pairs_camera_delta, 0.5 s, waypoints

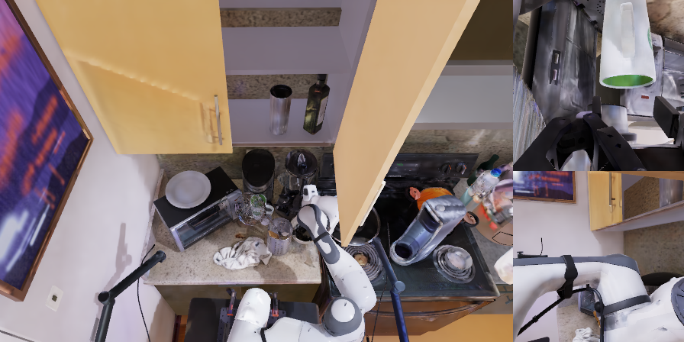R 106 144 1534, -70 -1 71, -51 71 -49, 50. Camera 1528, 0 -61 -79

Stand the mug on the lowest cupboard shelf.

position x=+5 y=+25 z=+54 rotation rx=+0.1 ry=-14.3 rz=-6.9 grip=+1
